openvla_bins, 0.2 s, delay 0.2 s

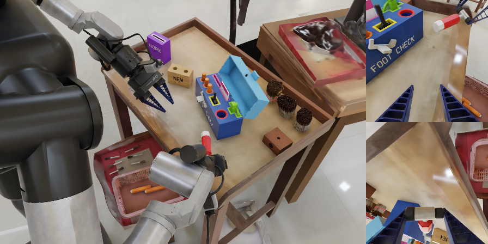R 71 120 919, 28 9 96, -94 23 25, 56. L -50 -54 1051, 71 70 9, -55 63 -55, 43. Camera 853, 0 -62 -79

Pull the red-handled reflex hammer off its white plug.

122 116 128 123 124 72 38 114 129 136 125 144 135 108
